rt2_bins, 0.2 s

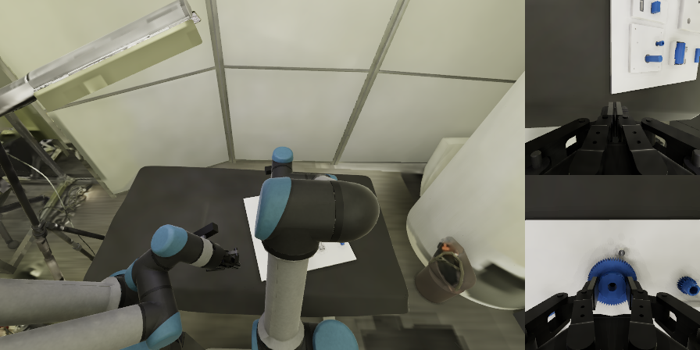R 559 -145 45, 0 0 -100, 22 -98 0, 31. L 232 18 153, 12 -52 -85, 19 -83 53, 1. Camera -89 -55 959, 66 -2 -75, -1 -100 2

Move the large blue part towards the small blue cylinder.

0 128 128 125 128 128 128 239 128 128 128 128 128 128 255
